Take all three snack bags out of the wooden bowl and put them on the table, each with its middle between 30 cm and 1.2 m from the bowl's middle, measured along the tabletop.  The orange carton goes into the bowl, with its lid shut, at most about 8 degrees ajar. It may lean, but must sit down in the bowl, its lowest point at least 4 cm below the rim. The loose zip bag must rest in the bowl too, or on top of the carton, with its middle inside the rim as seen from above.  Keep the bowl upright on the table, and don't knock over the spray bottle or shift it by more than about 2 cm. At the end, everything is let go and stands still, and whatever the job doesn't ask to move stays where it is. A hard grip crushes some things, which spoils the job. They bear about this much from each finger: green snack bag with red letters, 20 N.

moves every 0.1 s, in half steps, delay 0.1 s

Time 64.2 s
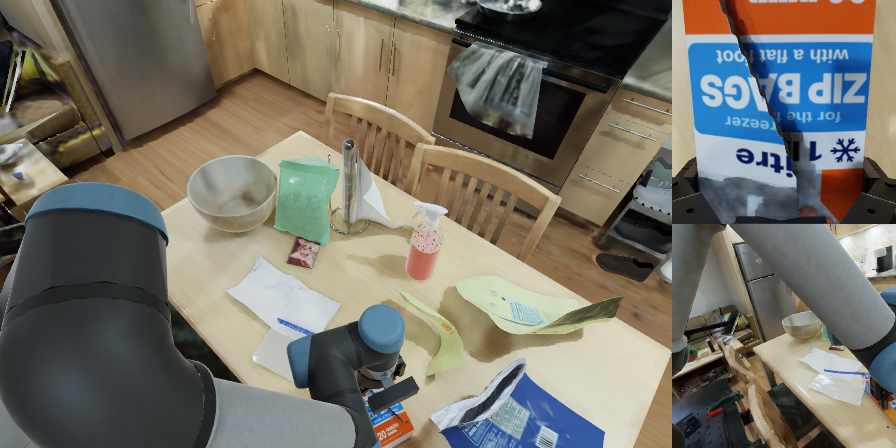C549 R519723325500600499409500458074

R529492485
R530492484
R530492484
R518468491
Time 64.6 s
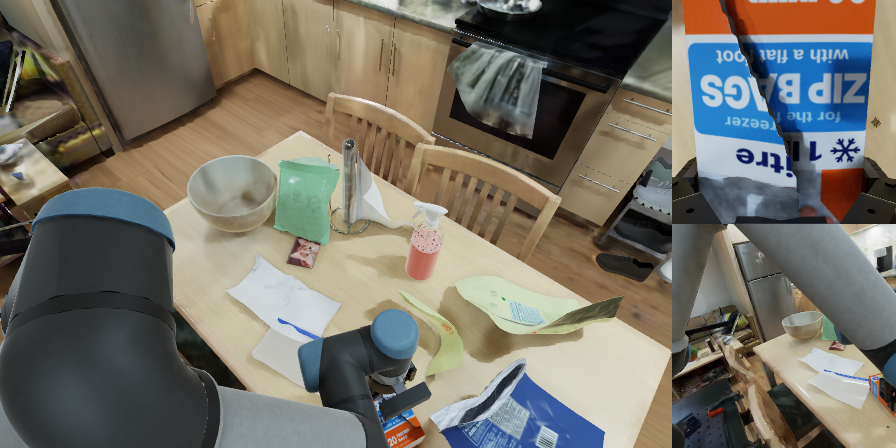C549 R524722322500600499409500458074

R508446497
R481424502
R458422505
R432420510
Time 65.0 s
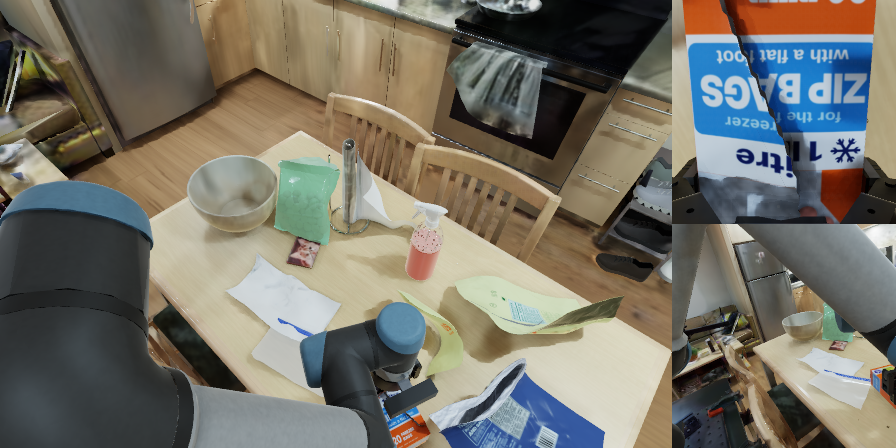C549 R523713321500600499409499458074

R420422512
R416422520
R420420525499496498490
R435422546498482497490
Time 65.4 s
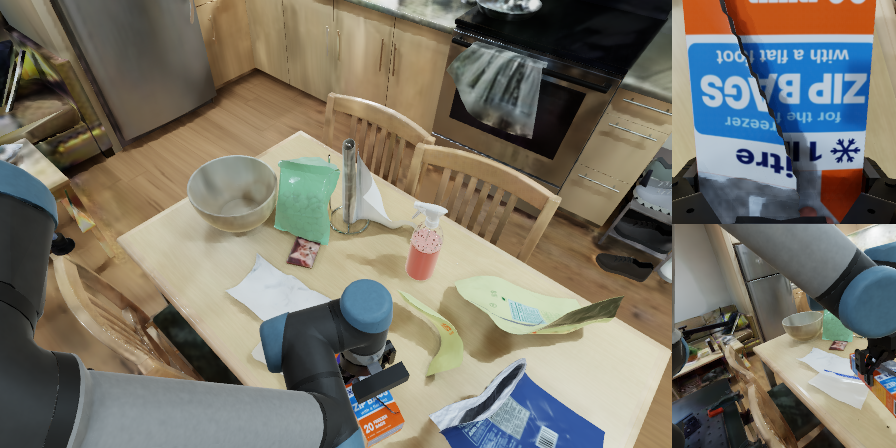C549 R509699323500600499409499458074

R444424562497470492490
R452426575495462491490
R456424577495462491490
R459424581495462491490
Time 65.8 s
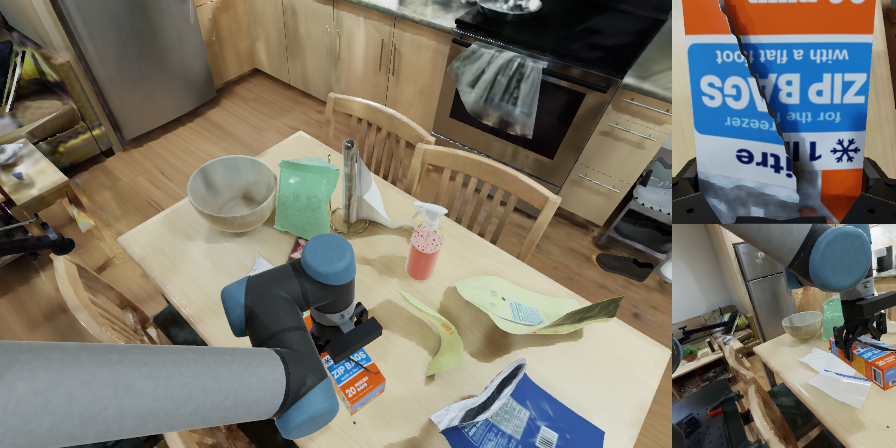C549 R498687334504600497418501443074

R460424582495462491490
R475448553498476494490
R493474523500490497490
R504492502
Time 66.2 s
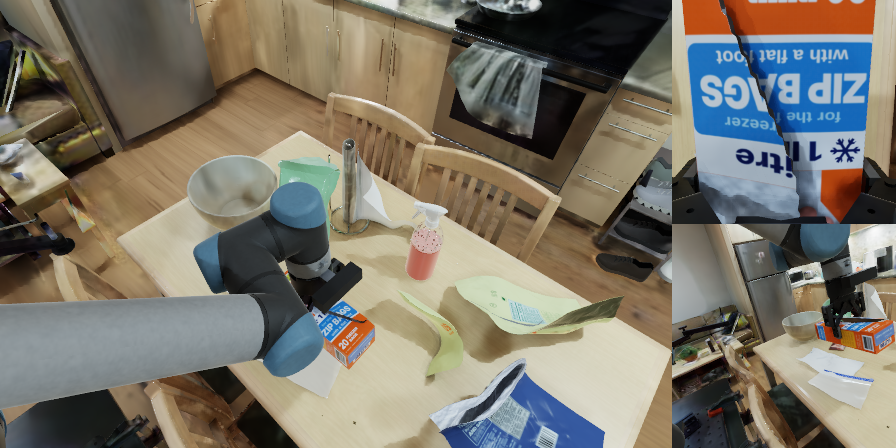C549 R492676346508600496431503428074

R504492502
R501494502
R501494502
R501494502
R503496500
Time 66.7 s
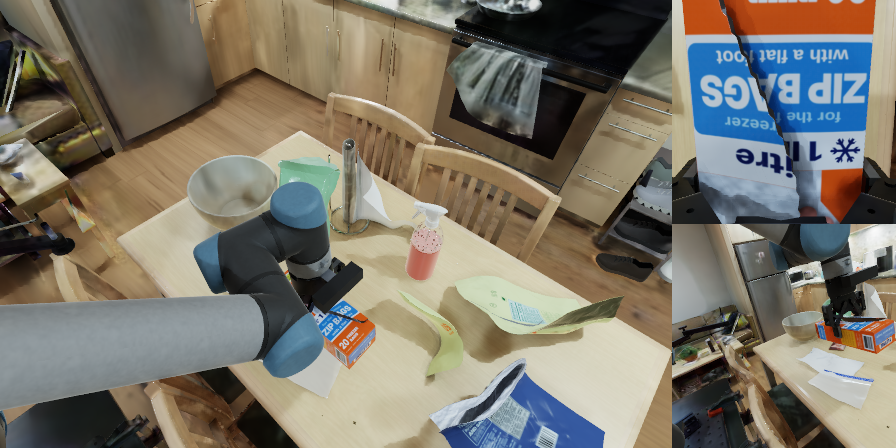C549 R492676346508600497431503428074

hold
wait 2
R502498509499498498490
R504496535499494498490
R506492572496486498490
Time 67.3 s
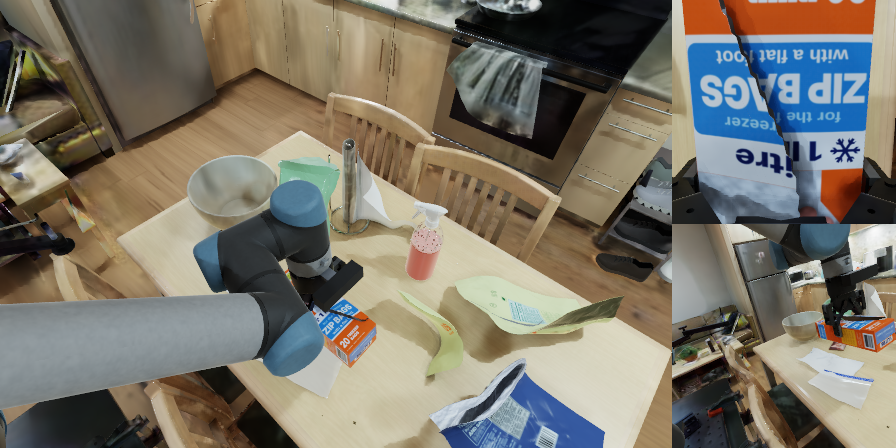C549 R493675347509600497431504428074

R506492612496478498490
R499492648495470497490
R485494679493466495490
R464496704492462493490
